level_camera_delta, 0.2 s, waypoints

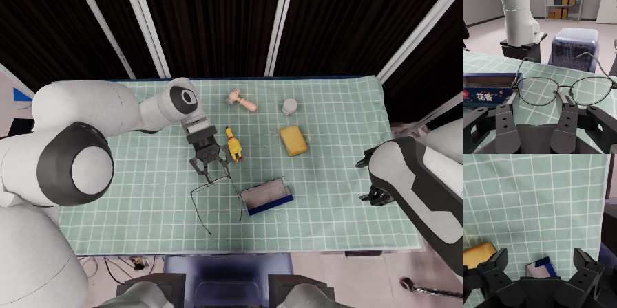R 364 671 183, -16 99 2, -7 1 -100, 85. L -40 789 233, 39 40 -83, -91 3 -41, 48. Camera 880, 0 93 37, 100 0 0

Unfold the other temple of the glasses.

R526494498499497491499 L498518496500503500460
